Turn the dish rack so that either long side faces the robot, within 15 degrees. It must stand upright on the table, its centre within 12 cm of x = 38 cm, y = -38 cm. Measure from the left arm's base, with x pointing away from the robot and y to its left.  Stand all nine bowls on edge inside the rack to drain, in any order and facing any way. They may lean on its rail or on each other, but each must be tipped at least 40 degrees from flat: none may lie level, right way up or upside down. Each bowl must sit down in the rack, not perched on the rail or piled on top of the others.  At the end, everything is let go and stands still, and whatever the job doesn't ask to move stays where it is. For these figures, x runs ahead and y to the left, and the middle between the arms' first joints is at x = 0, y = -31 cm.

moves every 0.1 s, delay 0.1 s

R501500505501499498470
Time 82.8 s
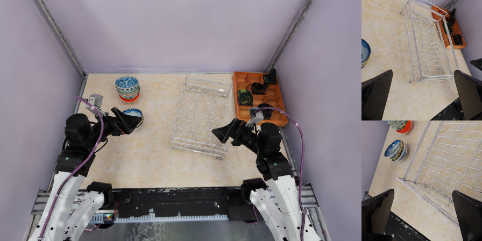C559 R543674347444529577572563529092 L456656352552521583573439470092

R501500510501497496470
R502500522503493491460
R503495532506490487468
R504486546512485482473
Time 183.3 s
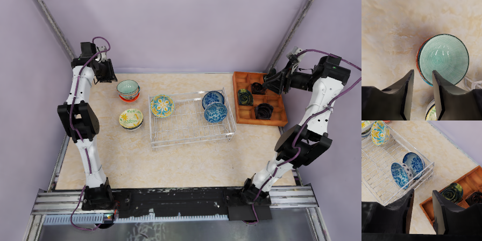C559 R588648388424530557560502580030 L417690430514577562597478506026

L493510503
L494509503
L495507503
L498502503
L500498502
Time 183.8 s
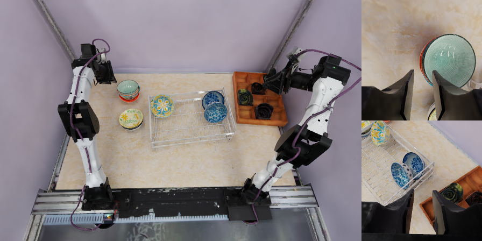C559 R588648388424530557560502580030 L415693430513579560597478508026

L501496502
L501496502
L501496502
L501496502
L501497501
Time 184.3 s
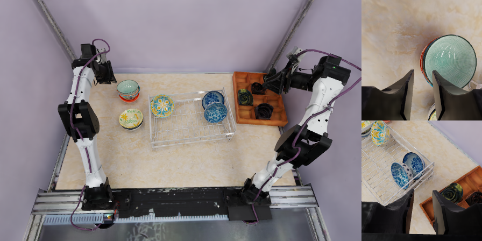C559 R588648388424530557560502580030 L415693430513579561597479508026

L501498501
hold
hold
hold
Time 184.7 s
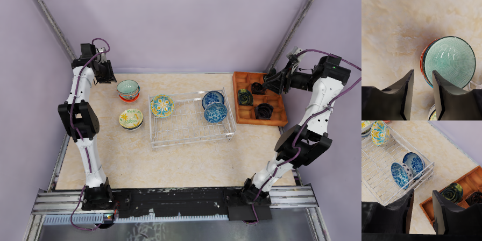C559 R588648388424530557560502580030 L415693431512578561597479507026

L501502500
L502505501500500499500
L504511504501500498500
L505519506
L505519503
L507520501499500497500
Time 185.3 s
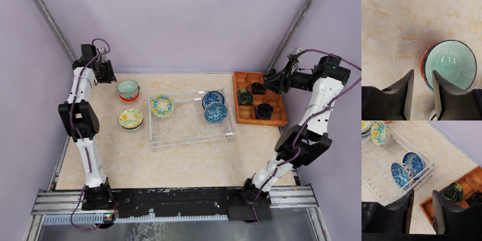C559 R588648388424530557560502580030 L415694432512577563597478507026

L507520501
L508523499499500497500
L508518498
L507515498
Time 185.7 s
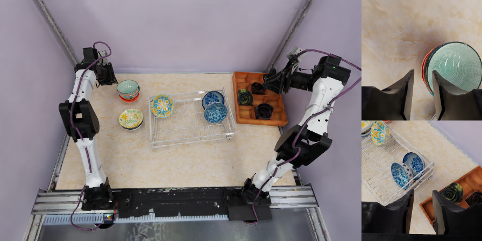C559 R588648388424530557560502580030 L415699432512577563597478508026

L507510498
L508506499
L508505498
L508504497
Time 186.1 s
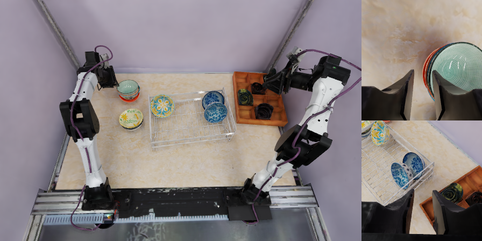C559 R588648388424530557560502580030 L415703433513577563597477509026

L507502496
L507501495
L506498496
L506497496
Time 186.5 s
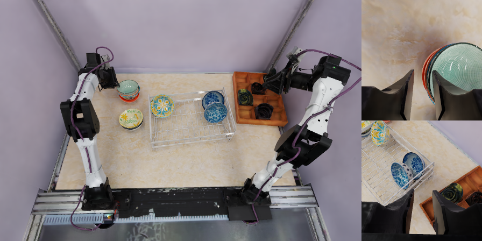C559 R588648388424530557560502580030 L416705433513577563597477509026

L505496496
L505496496
L505496496
L504494497
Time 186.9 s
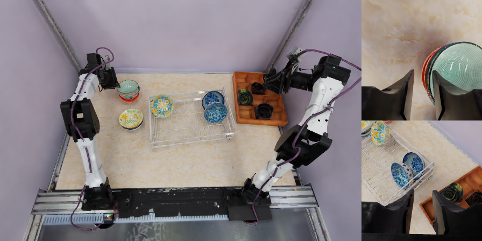C559 R588648388424530557560502580030 L416706432513577562597476509026

L503492498
L501491500
L500494500
hold
